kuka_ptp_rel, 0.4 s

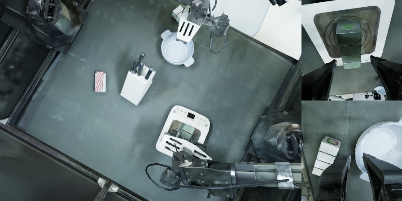R joints 21 29 -10 -1 66 18, -179 -14 72, -1 6 -100, 100 7 -1, 19. L joints 35 12 17 -14 69 -51, 152 152 88, -27 -2 -96, 2 -100 1, 57. Camera 148 22 784, -7 -4 -100, -47 88 0

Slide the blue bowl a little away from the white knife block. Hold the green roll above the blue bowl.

R: PTP_REL {A1 0.11, A2 0.34, A3 0.50, A4 -0.39, A5 -0.86, A6 -0.10}
R: GRIP(18.7)
L: PTP_REL {A1 -0.02, A2 1.70, A3 0.98, A4 -0.27, A5 -2.59, A6 0.69}
L: GRIP(56.2)
